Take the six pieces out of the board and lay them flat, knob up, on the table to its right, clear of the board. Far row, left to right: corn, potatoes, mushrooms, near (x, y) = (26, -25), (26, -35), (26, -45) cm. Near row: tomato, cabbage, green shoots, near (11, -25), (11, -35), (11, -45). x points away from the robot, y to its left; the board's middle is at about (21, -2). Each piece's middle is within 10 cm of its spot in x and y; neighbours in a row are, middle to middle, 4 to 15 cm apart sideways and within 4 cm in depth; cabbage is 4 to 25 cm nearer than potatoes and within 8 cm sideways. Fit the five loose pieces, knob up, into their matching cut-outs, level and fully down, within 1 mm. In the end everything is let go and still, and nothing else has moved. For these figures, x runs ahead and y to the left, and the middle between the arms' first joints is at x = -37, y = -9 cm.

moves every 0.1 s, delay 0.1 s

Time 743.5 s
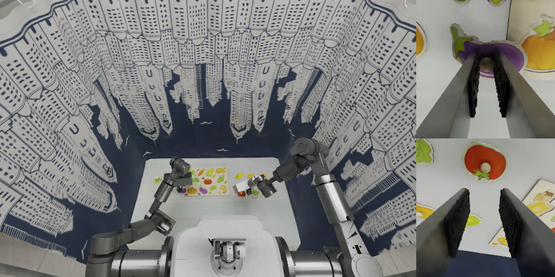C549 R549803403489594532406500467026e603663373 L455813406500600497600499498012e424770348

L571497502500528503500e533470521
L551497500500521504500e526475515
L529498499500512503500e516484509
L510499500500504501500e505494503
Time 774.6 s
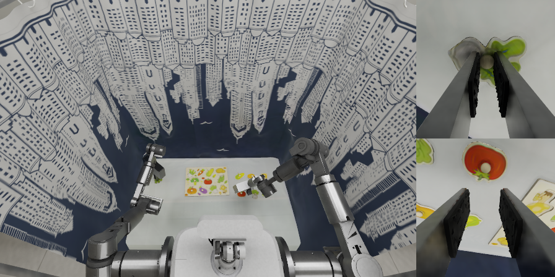C549 R549803403489594532406500467026e603664373 L406819431495600494575500434012e405757360

L500497500
L500494500
L500491500
L500487500
L500486500
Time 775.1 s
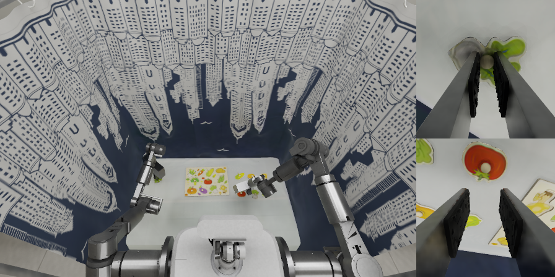C549 R549803403489594532406500467026e603664373 L405817431495600494575500434012e405757361

L500490500
L500496500
hold
hold
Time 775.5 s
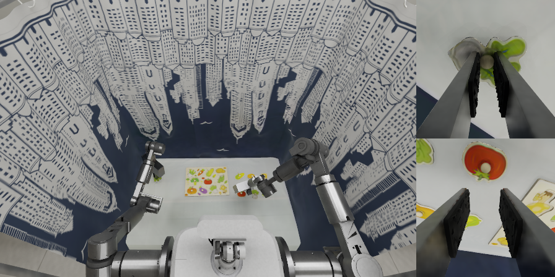C549 R549803403489594532406500467026e603664373 L405813431494600494575500434012e405756362

hold
L501500500e500499501
L503500501500498500500e501499501
L504500502500495500500e502498501
L507501502500494500500e503498502
L509501503501492500500e504498501
L511501504501490499500e505498502
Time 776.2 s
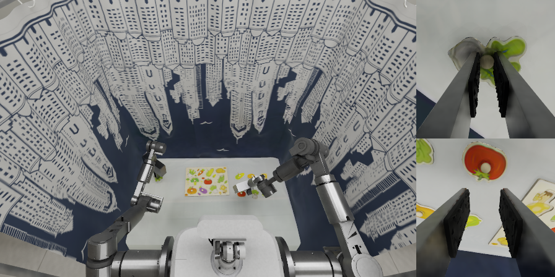C549 R549803403489594532406500467026e603664373 L408813431495600494581500441012e406755362

L512501504501489499500e505497503
L514501504501487500500e506497503
L516501505501486500500e507495504
L517500505501485500500e508495504
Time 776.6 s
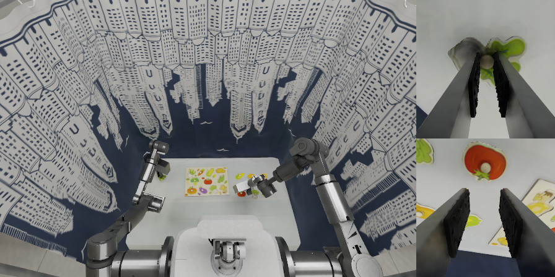C549 R549803403489594532406500467026e603664373 L413813433497600495591501458012e408754363

L518500505500484499500e508494504
L520501506500483499500e508494504
L521501506501481500500e509495504
L521500505501481500500e509496503
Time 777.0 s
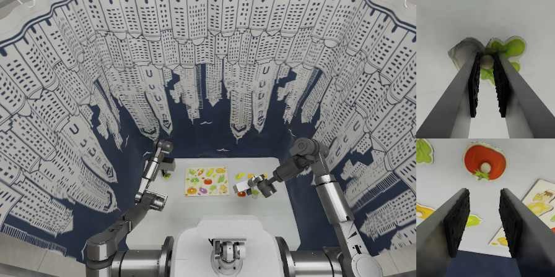C549 R549803403489594532406500467026e603664373 L421814435499600495599500483012e412752365

L522500505500481499500e510494503
L522500505500480499500e510494504
L523500505501479500500e510495503
L523500505501479500500e510494503
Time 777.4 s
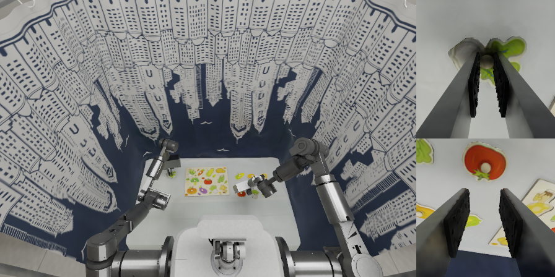C549 R549803403489594532406500467026e603664373 L431814437501600495599500515012e416749366

L523499504500479499500e510493504
L522499504500479499500e510492504
L522499504500480499500e510493503
L522499503499480499500e510492503
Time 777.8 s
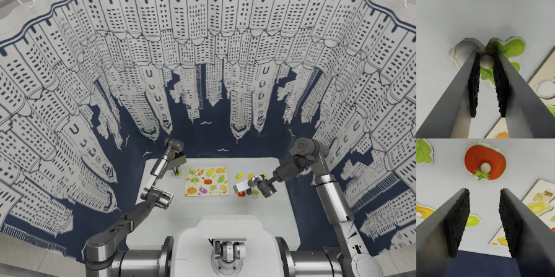C549 R549803403489594532406500467026e603664373 L440814439503600497588499547012e420747367

L521499503499480500500e510492503
L521499503500480500500e509494502
L520499502500481499500e509495502
L518499501499482499500e508494502
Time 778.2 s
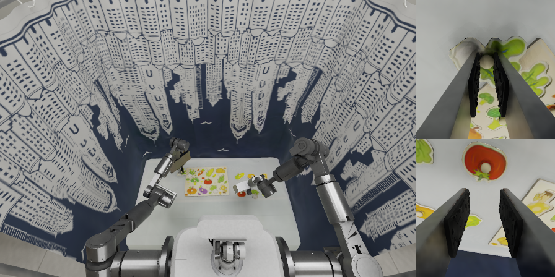C549 R549803403489594532406500467026e603664373 L450814440505600497569499573012e424744369

L518499501499483500500e508493503
L517499502499484500500e508494502
L515499501500485499500e507495501
L513498501500487500500e506497500
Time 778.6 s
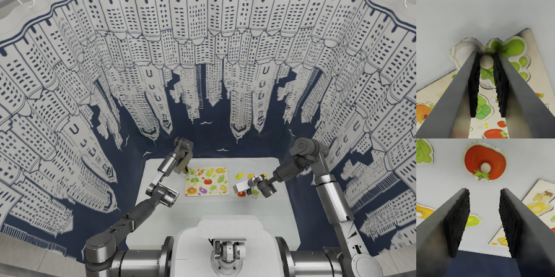C549 R549803403489594532406500467026e603664373 L457813441506600497547499588012e428741369

L512499501499488500500e506494502
L511500500499490499500e505496501
L509499500500492500500e504497500
L507499500500493500500e503498500
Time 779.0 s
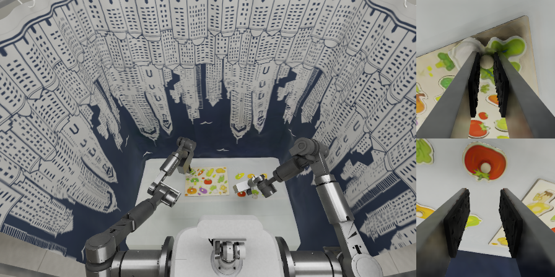C549 R549803403489594532406500467026e603664373 L462813441507600498531500595012e430740370

L505500500500495500500e503497501
L503500500e502498501
Le501498501
hold
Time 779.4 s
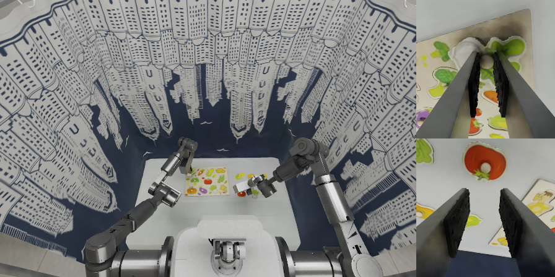C549 R549803403489594532406500467026e603664373 L464813441507600498525500597012e431739370

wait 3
L501502501e501497501
L503505502e504495501
L503505502e505495501
L501502501e503497501
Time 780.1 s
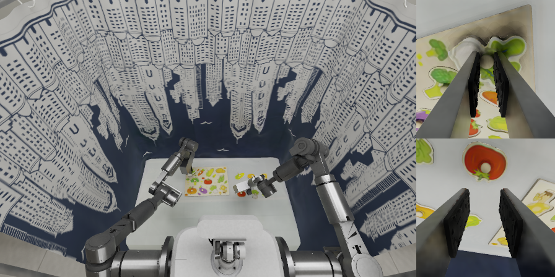C549 R549803403489594532406500467026e603664373 L465814441507600498525500597012e432738370

L500500500
hold
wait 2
L500504500e501499500
L500512499e503502498
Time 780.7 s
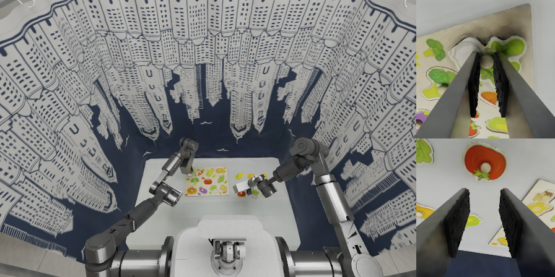C549 R549803403489594532406500467026e603664373 L465814441507600498525500597012e432738370

L500513498e503502498
L500506498e502501499
hold
hold
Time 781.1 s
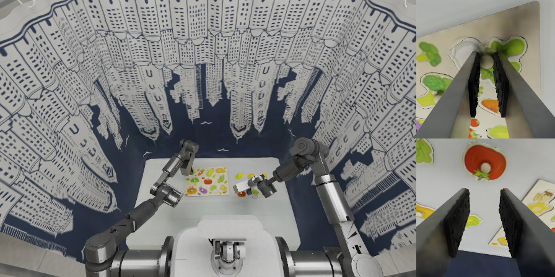C549 R549803403489594532406500467026e603664373 L465818441507600498525500597012e433739369

hold
hold
L500500500499500500515
L500500500500500500515
hold
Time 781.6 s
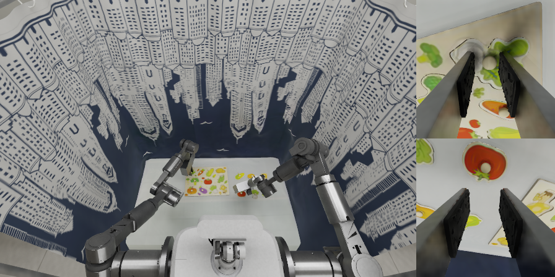C549 R549803403489594532406500467026e603664373 L465818441507600498525500597024e433739369

hold
hold
hold
L500497500
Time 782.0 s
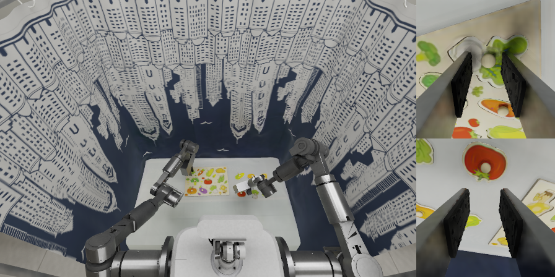C549 R549803403489594532406500467026e603664373 L465818441507600498525500597026e433739369

L500494500
L500490500
L500487500e492496505
L500487501e489495506
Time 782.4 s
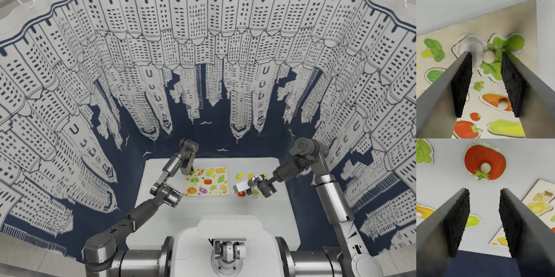C549 R549803403489594532406500467026e603664373 L466815441508600498525500597026e433739369

L499487500
L500489500
L500489500
L500487500
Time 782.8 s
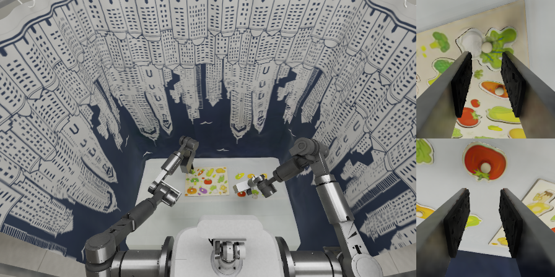C549 R549803403489594532406500467026e603664373 L466810441508600498525500597026e430738371

L500486500e491492506
L500486500e489492507
L499489500
L500495501
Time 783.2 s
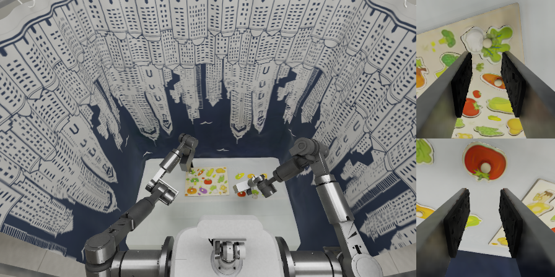C549 R549803403489594532406500467026e603664373 L466804441508600498525500597026e428736372

hold
hold
hold
hold
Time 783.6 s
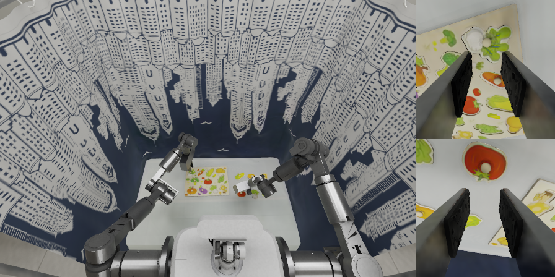C549 R549803403489594532406500467026e603664373 L466803441508600498525500597026e428735372

hold
hold
hold
hold
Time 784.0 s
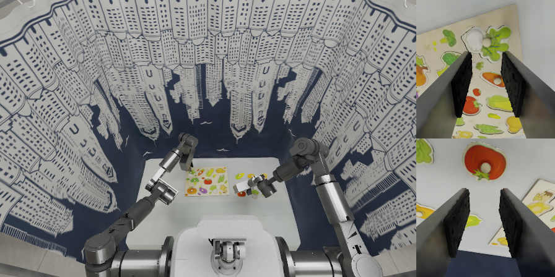C549 R549803403489594532406500467026e603664373 L466803441508600498525500597026e428735372

hold
hold
hold
hold
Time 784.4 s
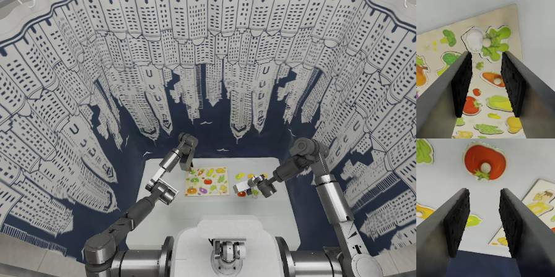C549 R549803403489594532406500467026e603664373 L466803441508600498525500597026e428735372

hold
hold
hold
hold
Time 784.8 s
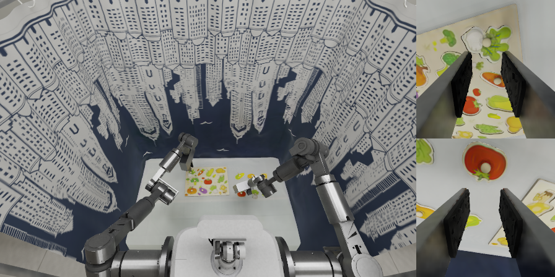C549 R549803403489594532406500467026e603664373 L466803441508600498525500597026e428735372

done
